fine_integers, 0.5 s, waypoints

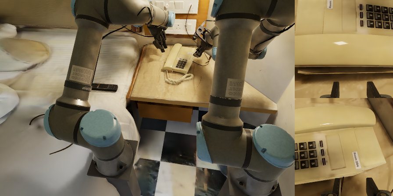R 710 -56 273, 45 38 -81, 86 -41 29, 37. L 754 142 260, -10 -36 -93, -97 23 1, 40. Camera -328 2 1023, 65 17 -74, 17 -98 -8
71011,-5645,27321,-24156,-16711,-9482,3739,75417,14209,26023,17442,-22097,3297,4033

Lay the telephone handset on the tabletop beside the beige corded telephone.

70978,-5958,29644,-24153,-16718,-9419,7581,75506,14388,28592,17449,-22112,3324,7565
